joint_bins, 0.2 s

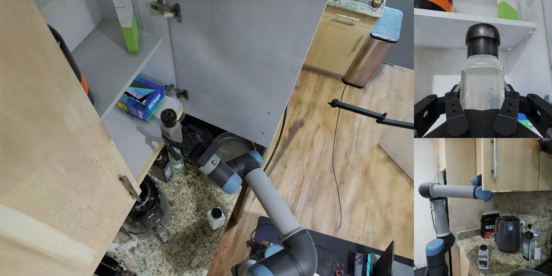R joints -210 -97 101 -211 -64 13, 547 -35 763, 91 -2 41, -2 -100 -1, 51. Camera 152 326 1603, 29 -42 -86, -82 -57 0

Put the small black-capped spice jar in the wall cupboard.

137 145 113 128 120 123 33
